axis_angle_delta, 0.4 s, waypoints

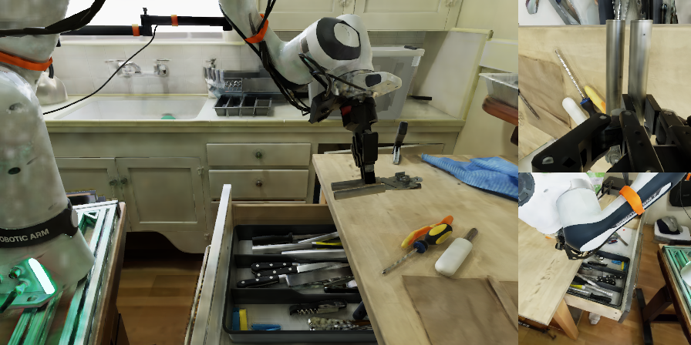R 634 -66 84, -4 -57 -82, 32 77 -55, 17. Camera 266 -548 382, 24 86 -45, 96 -26 1

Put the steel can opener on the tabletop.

position: 7.6 2.1 -4.5; rotation: 0.09 1.00 -0.01 1.9; gripper: 0.0
